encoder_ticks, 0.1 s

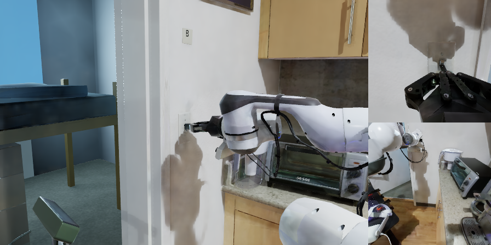R joints 104 -70 -87 -126 12 192 -84, 732 52 324, 81 58 -13, -58 81 0, 0. Camera -316 342 536, 95 -25 -18, -25 -97 1
3226,1249,1060,618,2189,4238,1095,0

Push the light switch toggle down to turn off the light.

3227,1248,1060,616,2187,4242,1094,0
